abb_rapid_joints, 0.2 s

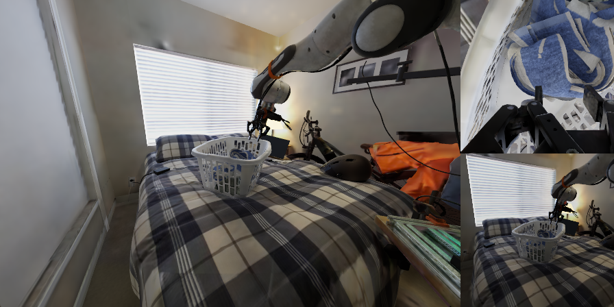R joints -18 44 -35 -78 39 127 6, 604 -521 292, 30 -9 -95, 88 40 24, 46. Camera 470 332 415, 30 -92 -24, -95 -31 0
MoveAbsJ [-17.8,43.6,-34.8,-78.0,38.8,127.1,5.7], vmax, fine, tool0;
g_MoveTo 45.6;

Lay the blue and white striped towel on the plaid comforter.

MoveAbsJ [-17.8,48.6,-37.3,-70.8,39.4,122.4,26.6], vmax, fine, tool0;
g_MoveTo 46.0;
